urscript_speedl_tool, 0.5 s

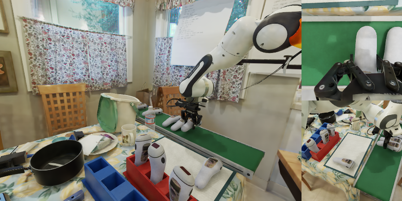R 266 404 865, 0 100 -1, -68 0 73, 51. Camera 471, 1 27 96, 100 -4 0

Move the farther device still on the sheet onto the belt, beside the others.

speedl(in_tool([-0.002, 0.001, 0.038, 0.01, -0.01, 0.02]), a=5)
rq_move(221)
